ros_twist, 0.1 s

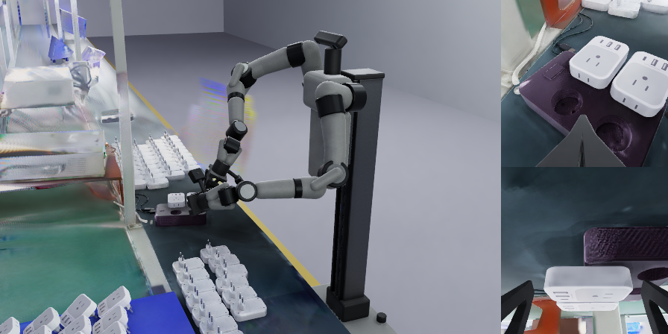R 458 -14 76, 46 -12 -88, 25 97 0, 89. L 544 76 84, 33 -85 -41, -93 -37 0, 0. Camera 921 1695 819, -32 -88 -34, -94 35 0

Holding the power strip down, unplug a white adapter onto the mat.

right_twist: {linear: {x: -0.001, y: 0.003, z: -0.004}, angular: {x: 0.00, y: 0.00, z: 0.00}}
right_gripper: {position: 0.090}
left_twist: {linear: {x: 0.000, y: 0.000, z: 0.000}, angular: {x: 0.00, y: 0.00, z: 0.00}}
left_gripper: {position: 0.000}
